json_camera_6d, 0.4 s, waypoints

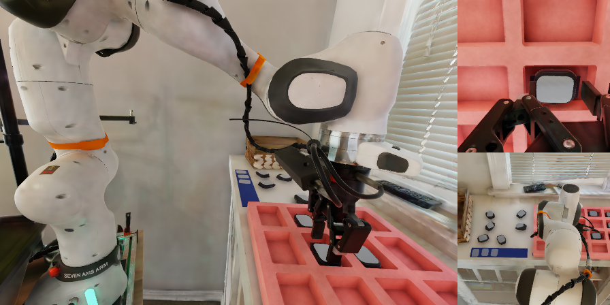R 181 175 343, -6 97 25, -1 -26 97, 56. Camera 286, 7 -96 -26
{"arm": {"position": [0.181, 0.175, 0.343], "rotation": [-0.998, -0.057, -0.023, -0.008, -0.255, 0.967], "gripper": 0.056}}

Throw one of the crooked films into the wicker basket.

{"arm": {"position": [0.192, 0.132, 0.363], "rotation": [-0.997, -0.056, -0.061, -0.044, -0.259, 0.965], "gripper": 0.056}}
